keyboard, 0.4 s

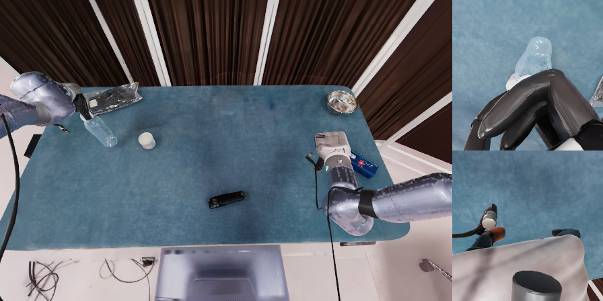R 310 594 302, 0 100 7, 19 -7 98, 73, tips 1 82 133, -7 142 150, -15 76 83, -32 81 78, -49 78 72. L -431 521 408, 23 97 -1, -54 13 83, 31, tips 6 92 119, 25 121 143, 24 81 83, 41 86 74, 58 82 68. Camera 725, 1 88 48, 100 -1 0

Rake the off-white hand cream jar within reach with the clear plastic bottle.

R> z6 L> a15 f13 s4 k2 q3 l1 x31
